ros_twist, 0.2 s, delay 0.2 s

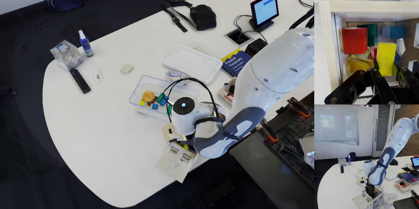R 321 411 92, -11 -9 -99, -90 -41 14, 29. Camera 122 690 968, 45 -28 -85, -55 -84 -1

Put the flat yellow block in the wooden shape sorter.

twist: {linear: {x: 0.001, y: 0.001, z: 0.002}, angular: {x: 0.00, y: 0.00, z: 0.00}}
gripper: {position: 0.044}
